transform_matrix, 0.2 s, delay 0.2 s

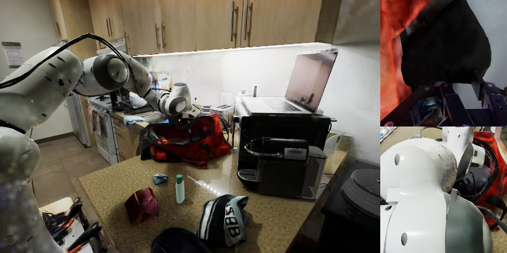R 774 250 90, 25 10 -96, 48 85 21, 33. Camera 93 -515 530, 63 70 -33, 74 -67 -2
matrix: -0.844 0.478 0.245 0.774 0.512 0.853 0.099 0.250 -0.162 0.209 -0.964 0.090; gripper: 0.033

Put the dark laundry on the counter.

matrix: -0.736 0.619 0.274 0.778 0.661 0.745 0.091 0.252 -0.148 0.248 -0.957 0.067; gripper: 0.026
